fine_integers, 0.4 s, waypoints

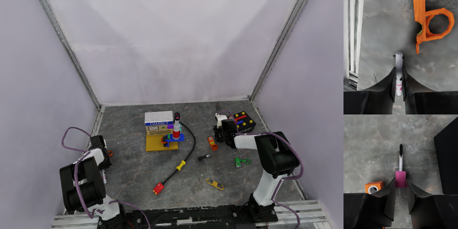R 433 -239 19, 73 8 -68, 14 -99 3, 19. L 261 449 19, 25 35 -90, 38 -89 -24, 12. Camera -123 67 893, 65 -2 -76, -5 -100 -2
43306,-23948,1862,-28411,-2122,-12528,1949,26142,44897,1854,-27517,-4906,-4493,1229

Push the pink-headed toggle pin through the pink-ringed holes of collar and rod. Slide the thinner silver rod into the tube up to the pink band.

39569,-22693,9217,-27157,-813,-11773,0,26361,41825,8824,-28427,-3907,-5845,0
